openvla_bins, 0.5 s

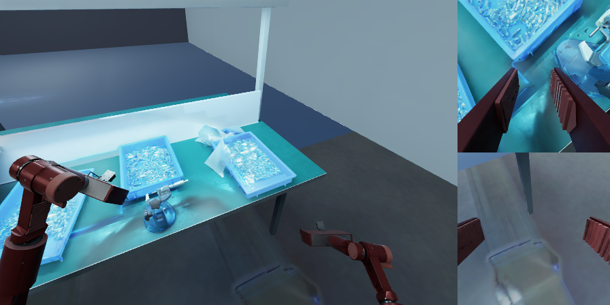R 379 358 893, -2 20 98, 100 1 2, 92. L -370 131 650, 1 34 94, 94 31 -12, 29. Base. Camera 644, 0 -79 -61

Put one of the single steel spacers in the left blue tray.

128 128 128 128 128 128 255 128 128 128 128 128 128 74 134 124 125
